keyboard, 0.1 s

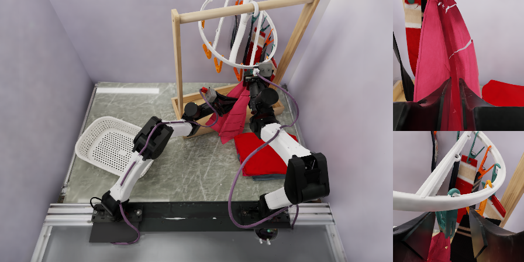R 243 586 649, 0 -29 96, 98 -18 -5, 46. L 189 726 603, 87 -45 20, 22 -2 -98, 12. Camera 957, 2 85 52, 100 -2 0

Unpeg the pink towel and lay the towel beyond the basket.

R> x1 L> x12
